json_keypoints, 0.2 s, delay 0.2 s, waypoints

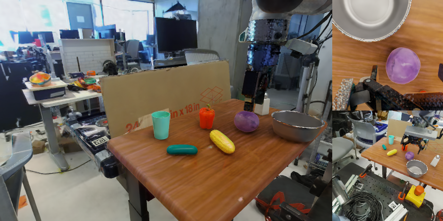R 536 -53 74, -1 4 -100, -23 97 4, 88. Camera 275 431 253, 76 -55 -35, -59 -81 -1
{"arm": {"points": [536.6, -57.9, 193.4, 548.7, -105.2, 71.2, 523.2, -0.2, 75.9]}}

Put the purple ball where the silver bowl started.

{"arm": {"points": [550.4, -48.8, 191.6, 562.1, -101.9, 71.7, 538.7, 3.5, 71.4]}}
